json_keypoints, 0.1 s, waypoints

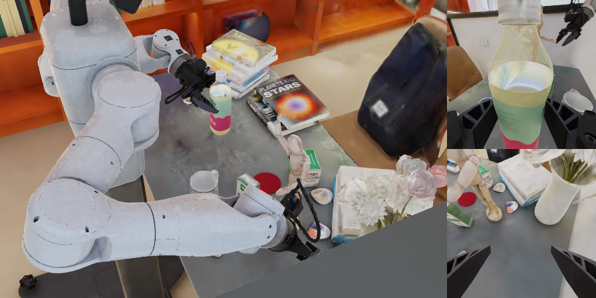R 256 -414 207, 53 21 -82, 38 -92 1, 89. L 322 90 199, 34 -89 -31, -93 -36 0, 58. Camera -137 -935 1090, 30 66 -69, 91 -41 0
{"right": {"points": [192.4, -440.2, 305.5, 235.2, -363.9, 206.8, 277.0, -464.9, 207.4]}, "left": {"points": [281.7, 196.2, 235.7, 285.8, 75.6, 198.8, 358.8, 103.5, 198.5]}}

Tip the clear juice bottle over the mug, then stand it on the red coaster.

{"right": {"points": [192.4, -440.2, 305.5, 235.2, -364.0, 206.8, 277.0, -464.8, 207.4]}, "left": {"points": [281.6, 156.6, 245.3, 304.7, 43.1, 209.0, 339.2, 56.1, 208.9]}}
